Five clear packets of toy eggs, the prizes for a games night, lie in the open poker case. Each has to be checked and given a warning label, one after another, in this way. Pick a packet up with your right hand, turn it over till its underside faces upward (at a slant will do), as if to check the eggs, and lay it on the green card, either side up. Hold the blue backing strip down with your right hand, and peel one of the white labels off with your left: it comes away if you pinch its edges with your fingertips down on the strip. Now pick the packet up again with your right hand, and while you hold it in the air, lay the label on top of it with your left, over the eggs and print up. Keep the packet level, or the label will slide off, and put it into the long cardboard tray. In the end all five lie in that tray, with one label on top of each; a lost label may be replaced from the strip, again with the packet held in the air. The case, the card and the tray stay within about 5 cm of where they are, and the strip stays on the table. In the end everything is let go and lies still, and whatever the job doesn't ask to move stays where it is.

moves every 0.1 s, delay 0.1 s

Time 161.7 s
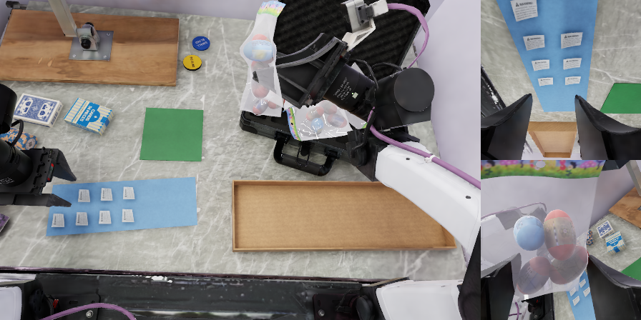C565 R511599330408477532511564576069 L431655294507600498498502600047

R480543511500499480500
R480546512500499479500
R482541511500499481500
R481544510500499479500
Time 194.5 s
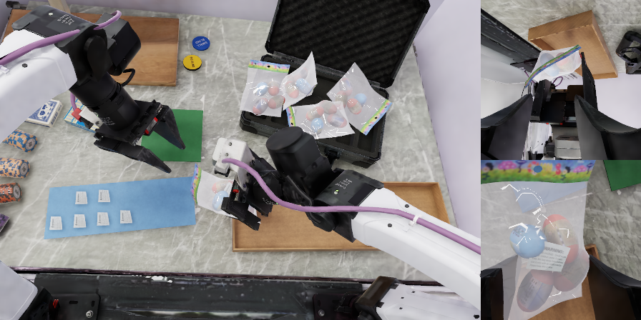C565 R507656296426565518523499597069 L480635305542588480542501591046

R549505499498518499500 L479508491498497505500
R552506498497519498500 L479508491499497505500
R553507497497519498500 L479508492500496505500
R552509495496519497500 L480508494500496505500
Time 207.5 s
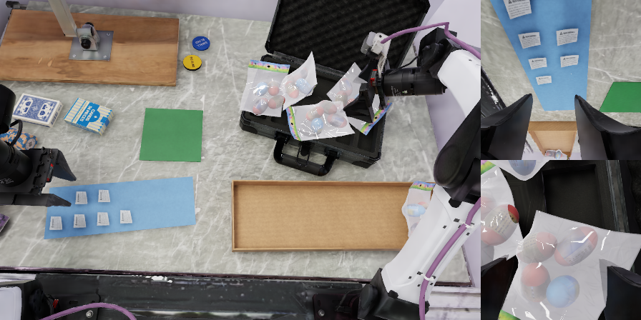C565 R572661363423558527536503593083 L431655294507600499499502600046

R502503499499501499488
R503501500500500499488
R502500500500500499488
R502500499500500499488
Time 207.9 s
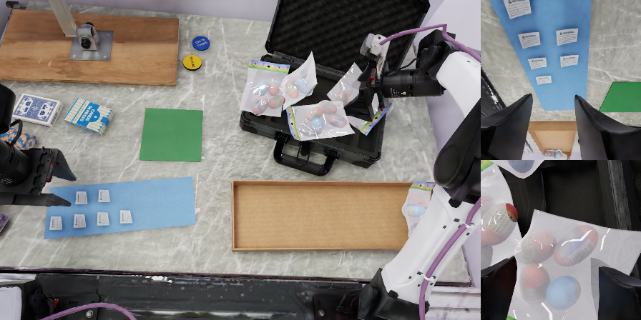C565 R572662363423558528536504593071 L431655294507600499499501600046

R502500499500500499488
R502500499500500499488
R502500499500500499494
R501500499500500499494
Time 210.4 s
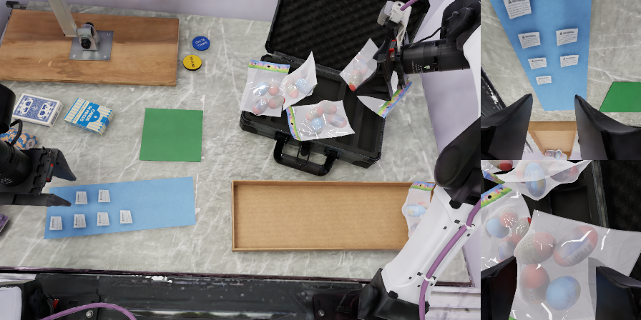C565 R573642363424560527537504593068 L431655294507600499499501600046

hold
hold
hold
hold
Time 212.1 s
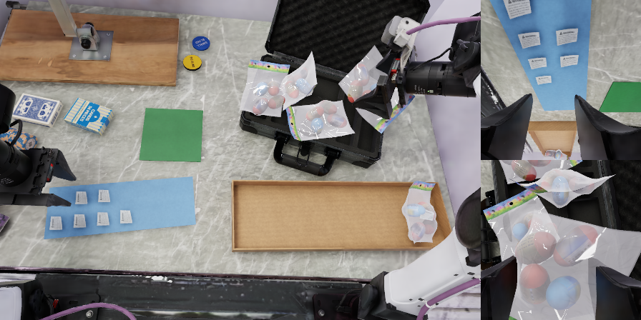C565 R568635350426553541539485591068 L431655294507600499499501600046

R493469495531506501500
R493468494531507501500
R492465493531506501500
R491463492532506500500
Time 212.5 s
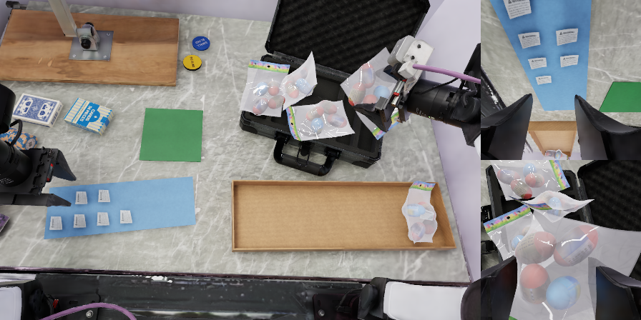C565 R565626343428539558543460581068 L431655294507600499499501600046

R490462492532506500500
R491463491531507501500
R493463491531508501500
R496462491531510501500
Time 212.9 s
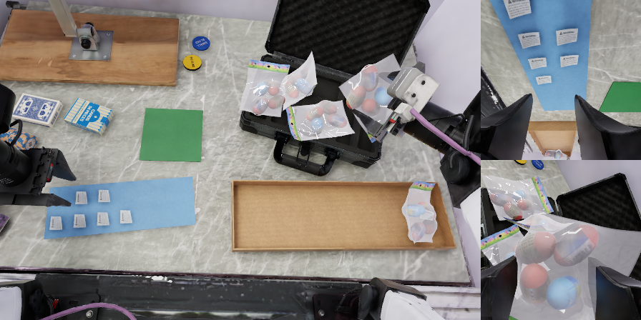C565 R560617335429521568544438565068 L431655294507600499499501600046

R497461491531511501500
R498460490531511501500
R499460489531512502500
R500460489531512503500
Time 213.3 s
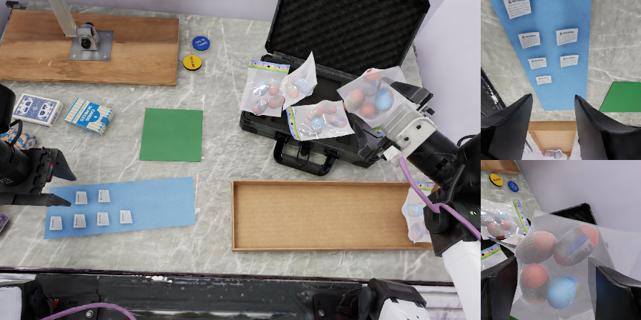C565 R555608327430501572544422544068 L431655294507600499499501600046

R500460487530513504500
R502459487530513505500
R503458486531514505500
R505458485531515505500
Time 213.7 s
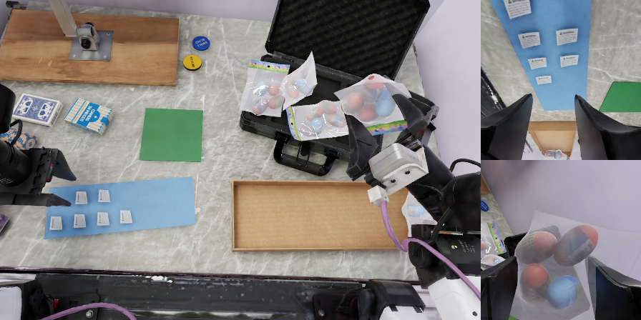C565 R550599319432481571545413521068 L431655294507600499499501600046

R505459484531515505500
R506458483532516506500
R508459483532516506500
R508459483532516507500
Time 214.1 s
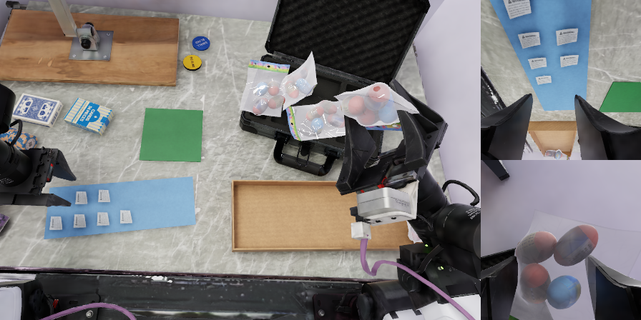C565 R546589310433461563545411493068 L431655294507600499499501600046

R510459481531517508500
R509458479532516508500
R509459478531516508500
R509462479530516509500
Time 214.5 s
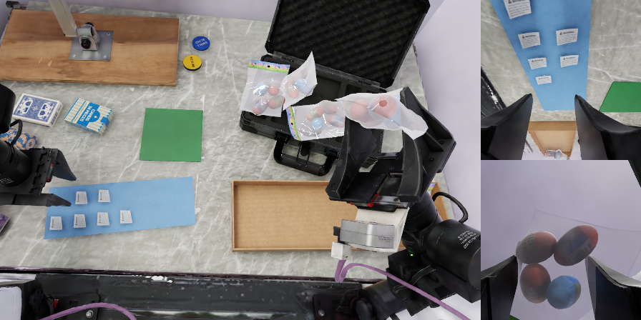C565 R542578302436443551546418466068 L431655294507600499499501600046

R508463478529515509500
R509466479527515509500
R510468481525514509500
R514475488518512510500
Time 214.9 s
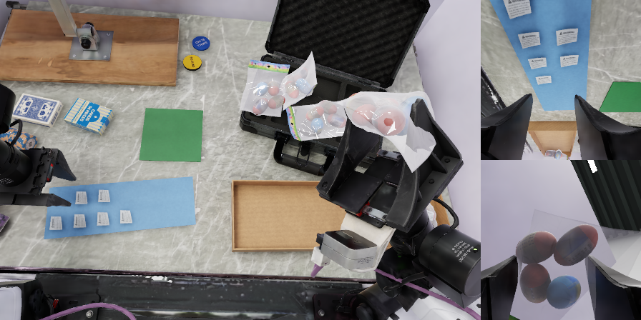C565 R539570294438430537544431442068 L431655294507600499499501600046

R516481494511510510500
R516485499506508510500
R515488502503507509500
R513491505501506509500
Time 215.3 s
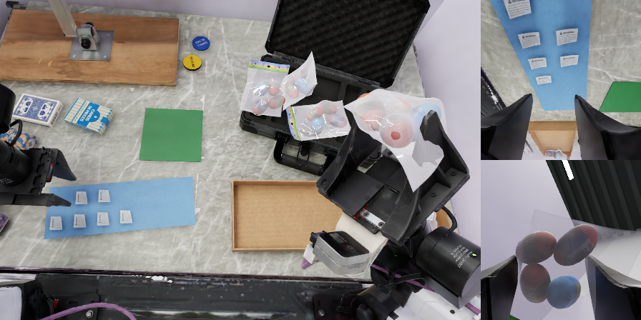C565 R540567291440426530541439432068 L431655294507600499499501600046

R512492506499505509500
R511493507498504508500
R510494506498504507500
R509494504499503505500
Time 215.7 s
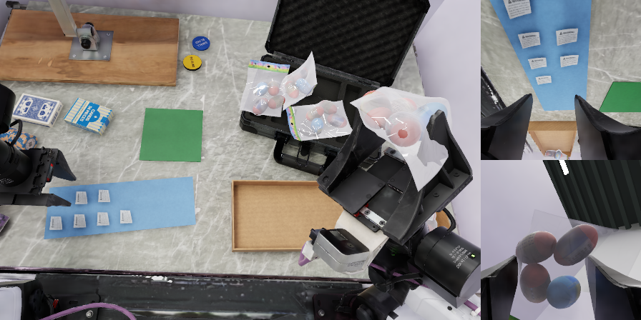C565 R541566291444423531542442431068 L431655294507600499499501600046

R506496502499502503500
R502498501
hold
R498502502
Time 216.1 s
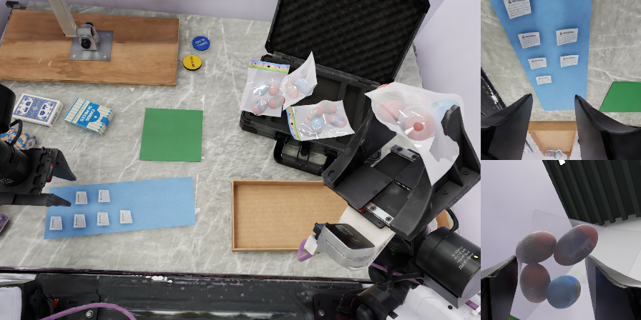C565 R543564292449421533543443430068 L431655294507600499499501600046

R497503502
R497503502
R498502501
R497502502
R497503502
R497502500
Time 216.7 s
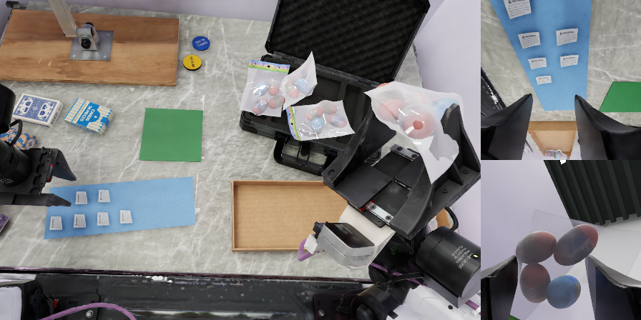C565 R543564292448421533542443430068 L431655294507600499499501600046

R498501499
R498501499
hold
hold
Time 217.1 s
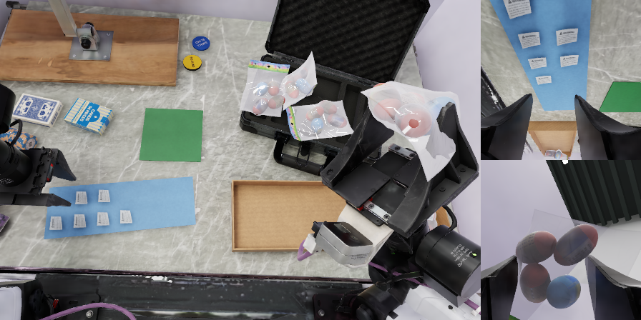C565 R543565293448422534542442431068 L431655294507600499499501600046

hold
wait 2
R496505503497500501500
R492511506493501501500
R485521512485501502500
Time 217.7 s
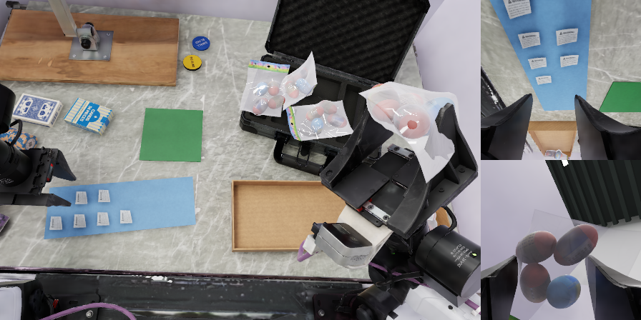C565 R542565292447422533543442431068 L431655294507600499499501600046

R482530519478504503500
R479539527472507502500
R479545531469509501500
R479549535468511500500
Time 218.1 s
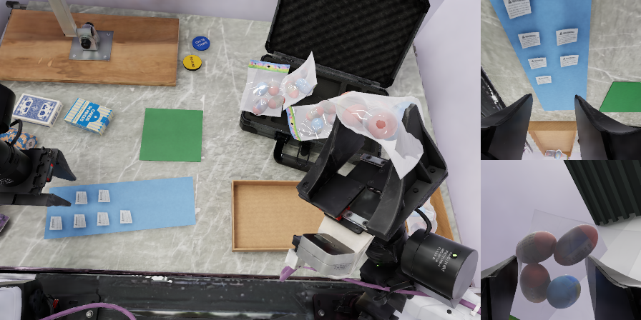C565 R534569294448426543549433444068 L431655294507600499499501600046

R481549533468511500500
R483545530469510501500
R484540527470509503500
R486532524471508506500
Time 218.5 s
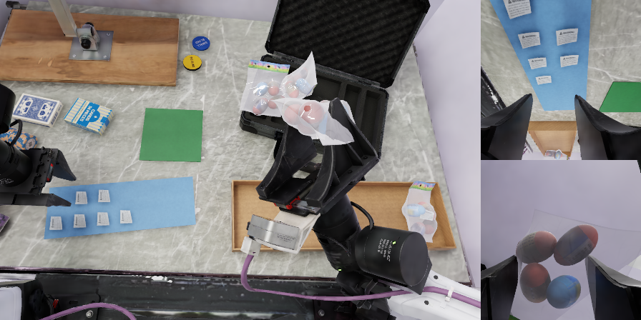C565 R524586303447447567541416466068 L431655294507600499499501600046

R484531523471507507500
R482535522471506507500
R480538522470505507500
R478540521470504506500
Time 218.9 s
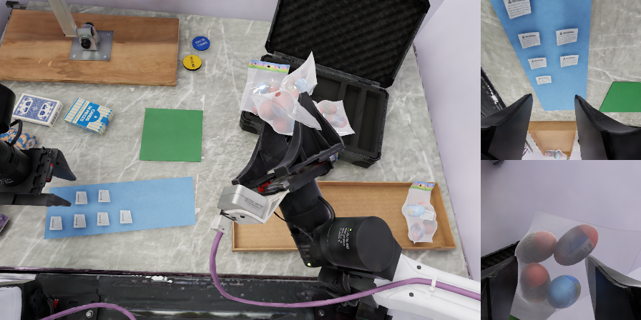C565 R518596310454466582542410487068 L431655294507600499499501600046

R477539520470504506500
R475540518470503506500
R474542517470503506500
R474544517470503506500
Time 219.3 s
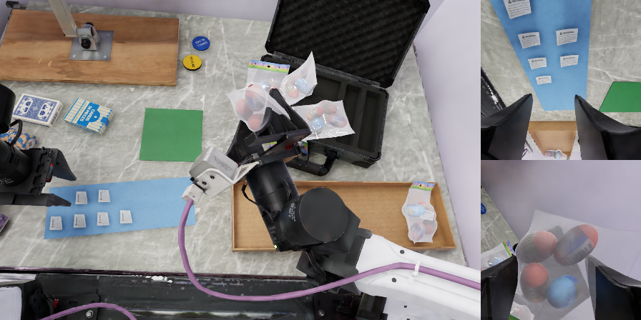C565 R510606317457489590545411510068 L431655294507600499499501600046

R475544517469504506500
R476544517469504506500
R478543518469504506500
R477544517469504505500
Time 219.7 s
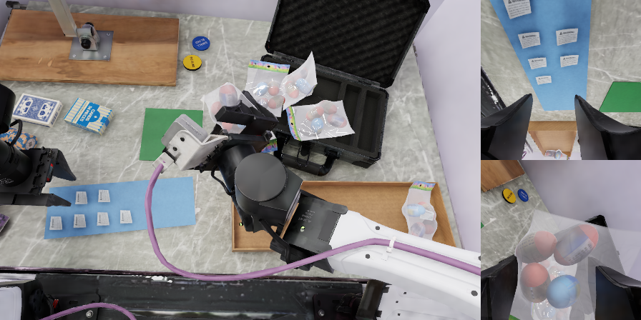C565 R501617322460513591548419533068 L431655294507600499499501600046

R475545515469503505500
R474544513469503505500
R474544512469502505500
R475543512469503505500
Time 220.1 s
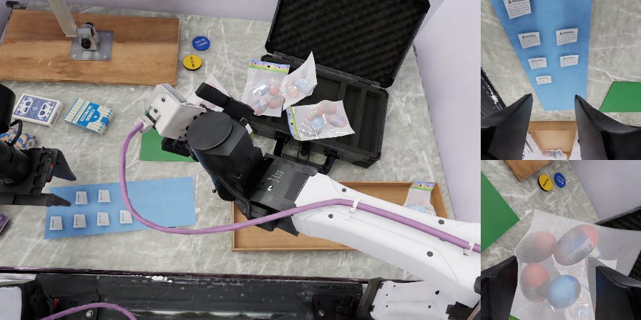C565 R493629329462537585551432553068 L431655294507600499499501600046

R474542512469503506500
R474542511469503506500
R474542509469502505500
R474541509469502505500
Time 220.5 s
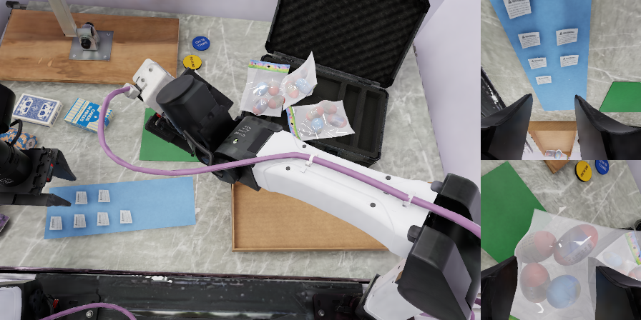C565 R485641335463559572555452568068 L431655294507600499499501600046

R474540508469502505500
R474539508469503504500
R475539507469503504500
R477539505470502503500
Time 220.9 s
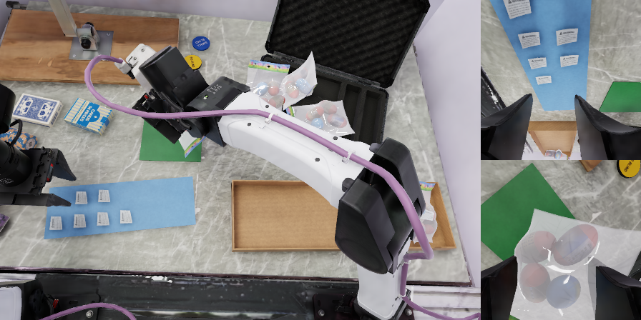C565 R476652341462575555559474576068 L431655294507600499499501600046

R482538501472502503500
R489530496477501501500
R494526493482501501500
R496521492487501501500
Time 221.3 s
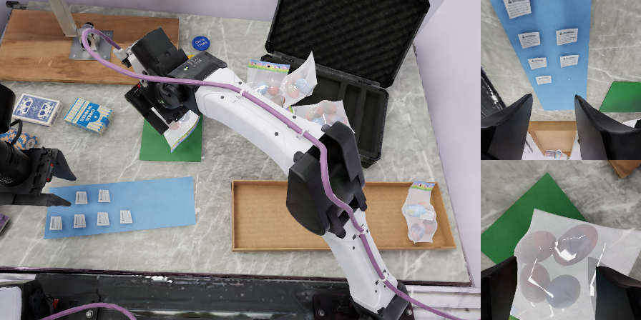C565 R470663345462584537561493579068 L431655294507600499499501600046

R495517494490501501500
R496512497493501501500
R497511499496501502500
R500510499497501501500
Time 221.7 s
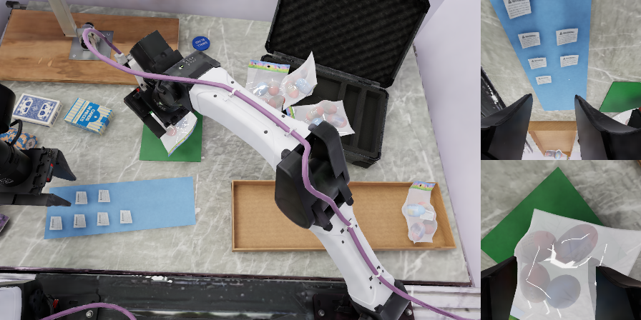C565 R468668343462587530561500579068 L431655294507600499499501600046

R501511500
R501513500
R500516500
R500517501
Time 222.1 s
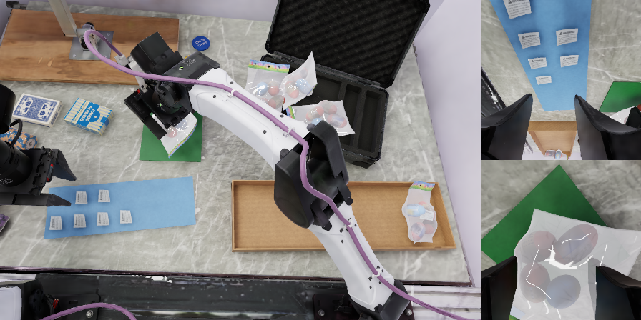C565 R469670343462588529561500579068 L431655294507600499499501600046

R498513502
R498511502
R498509502
R499509501
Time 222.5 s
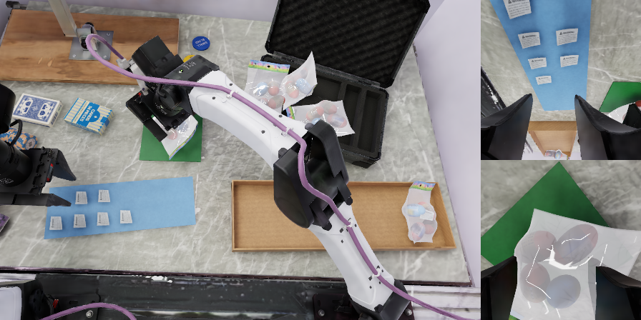C565 R469671343462588529561500579068 L431655294507600499499501600046

R499508501
R499509501
R500507501
R499504501
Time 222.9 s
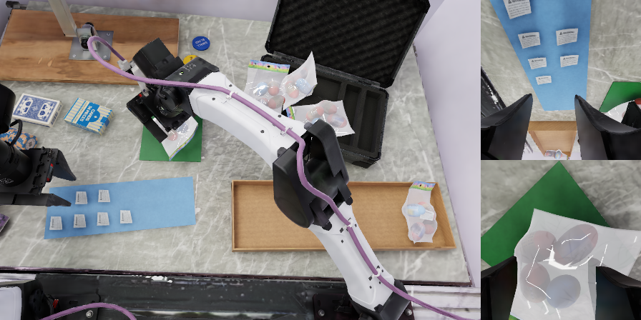C565 R469673343462588529562501579068 L431655294507600499499501600046

R499502501
hold
hold
hold
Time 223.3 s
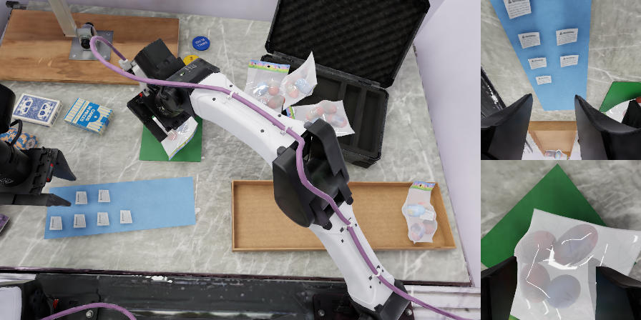C565 R468673343461587529562502578068 L431655294507600499499501600046

hold
hold
R501501499500500500520 L504503499
R501501499500500500520 L508506498
R501493499500500500516 L513510497
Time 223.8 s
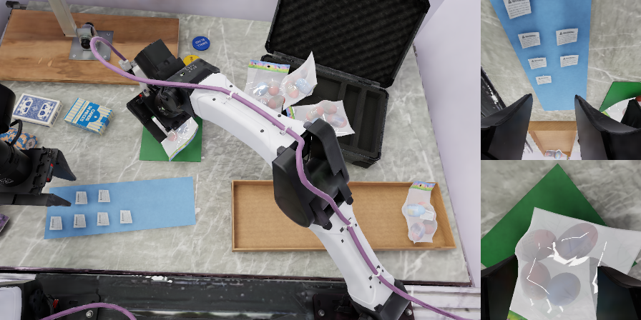C565 R469674343461588529562502578078 L431655294507600499498501600046

R500482500 L516513497
R501466500502500502500 L517515496
R502451500503500503500 L516515497
R503439498503499504500 L516515497
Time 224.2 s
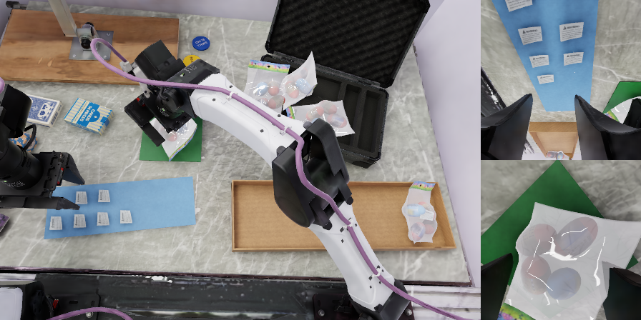C565 R469674342462588528562502578086 L435658293507600497500503600046

R504427497504499505500 L516514497
R503430498505499506500 L512511498
R502430487506497507494 L511510499502497500500
R502434477506494508494 L511510499502497500500
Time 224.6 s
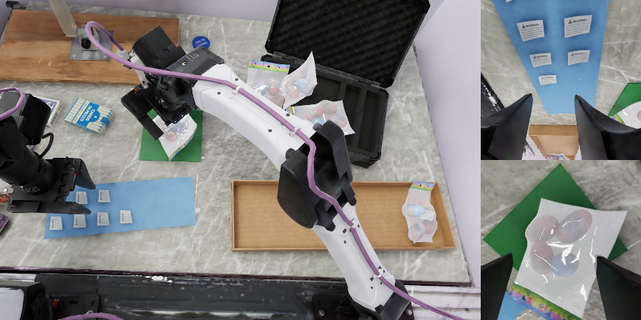C565 R469664342460587529562503579086 L439661292507600497499503600046

R502444473505493507488 L511510498
R498454465506490509488 L512510497
R490463459508487511488 L512511497
R489472459508487511488 L512511497
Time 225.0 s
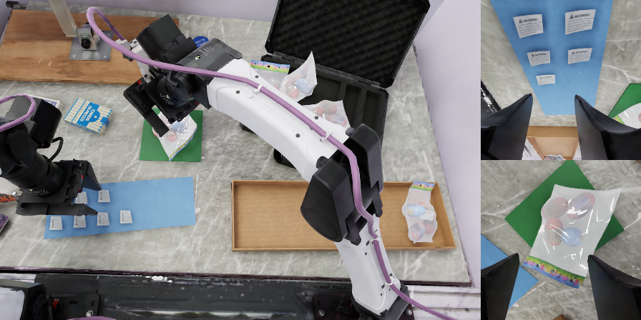C565 R472653335455585529559504580071 L441663292507600497498503600046

R485475460509486513488 L512511497
R482478464511486515488 L511510498
R485482465511487515492 L511511497
R484487464511486515500 L511512496
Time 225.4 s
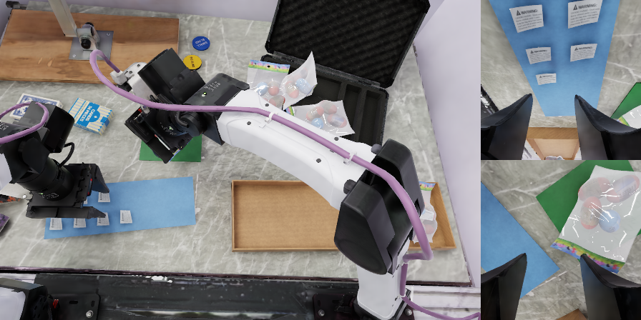C565 R471655321448581525550506586056 L444665291507600498498502600046

R481490465511486517500 L511513496
R481493466512485517500 L511513496
R482498469512485517500 L509512497
R481501471512485518500 L507512497
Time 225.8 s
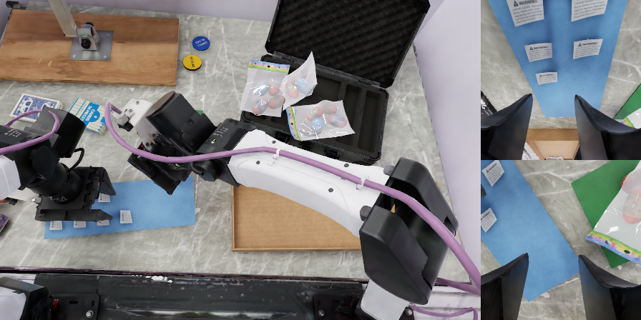C565 R471661308439576521539506592053 L447666291508600499498502600046

R480500476511486518500 L505512496
R480501479511487517500 L505512495
R480499482511488517500 L505513495
R481490490510491515500 L504511496
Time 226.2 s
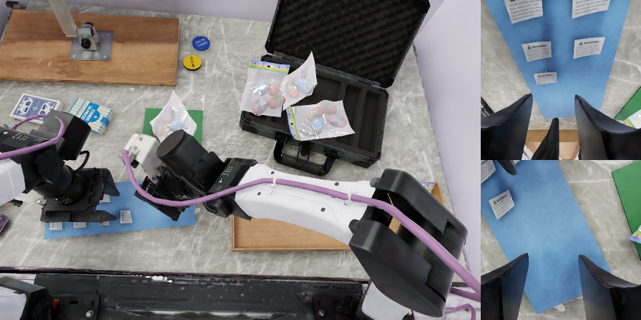C565 R470671299431570517529505596053 L449668291508600499497501600046

R483491493509492513500 L503512496
R484492496508493512500 L502512496
R489500496507494509500 L502513495
R493507495505495506500 L501512495
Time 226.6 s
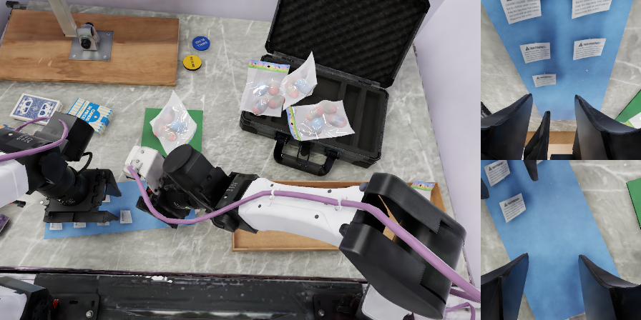C565 R468672296424563517524503597053 L449669291508600499497501600046

R494508497505496505500 L501511495
R494505497504496504500 L501510495
R494503498504496503500 L501510495
R495503497503496502500 L501510495
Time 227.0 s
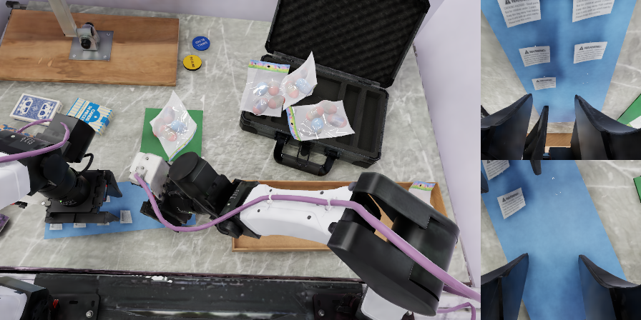C565 R468675296422561517523502597053 L449670291508600500497501600046

R496507497503497502500 L501510495
R498509496502497501500 L501510494
R499512496502497500500 L501510494
R500513496502497499500 L501510494
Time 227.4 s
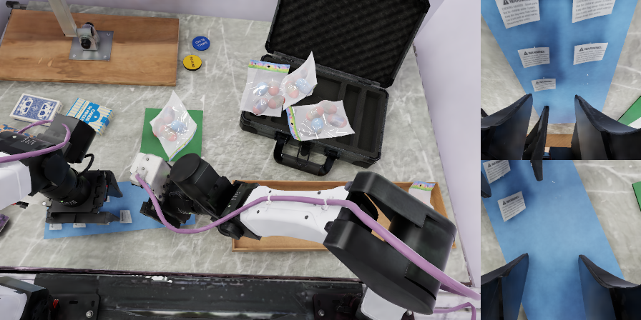C565 R468676296421558518523501597053 L449671291508600500497501600046

R501513495501497498500 L501509495
R502513495501497498500 L501508495
R503513494500497497500 L501508494
R503513494500497497500 L501507494
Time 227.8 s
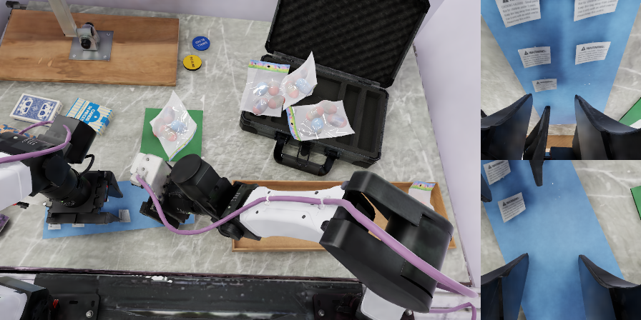C565 R467676297419556518522500597053 L449671291508600500497501600046

R504513494500497496500 L501506495
R504513494499498496500 L500504498
R505512494499498496500
R505512494499499496500
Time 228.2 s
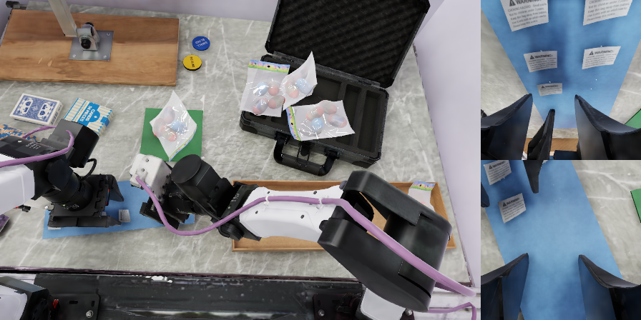C565 R467676297419556518521499598053 L450673290508600498497502600046

R505512494499499496500
R505512494498499496500
R505513494498499496500
R505512494498499496500
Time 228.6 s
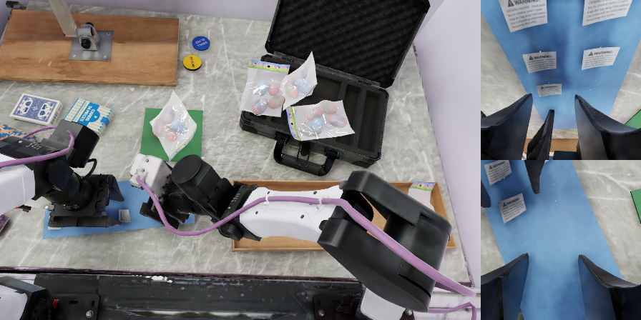C565 R467676297419556518521499598053 L450673290508600499497502600046

R505513494498499496500
R505512494498499496500 L505504499
R505512494498499496500 L509508498
R505512494498499496500 L510512498
R505513494498499496500 L508513500
R505512494498499496500 L504512502
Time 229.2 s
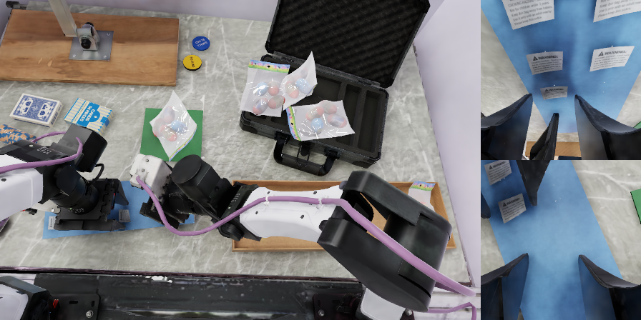C565 R467676297419556518521499598053 L452676289507600497498503600046

R505512494498499496500 L502512502
R505512494498499496500 L502508502
R505512494498499496500 L501507500
R505512494498499496500 L501506500
